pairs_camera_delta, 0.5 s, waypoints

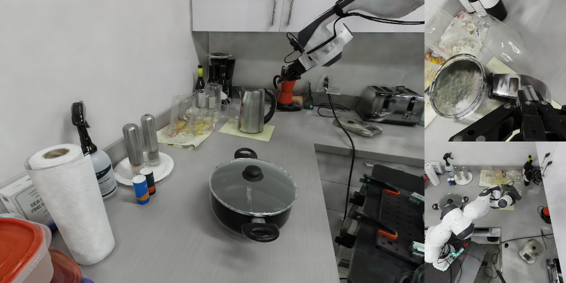R 343 -302 1045, -50 35 79, 87 20 46, 0. Camera 491, 1 -88 -47

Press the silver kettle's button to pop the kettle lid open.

position x=-13 y=+7 z=+22 rotation rx=+0.3 ry=+0.0 rz=+0.7
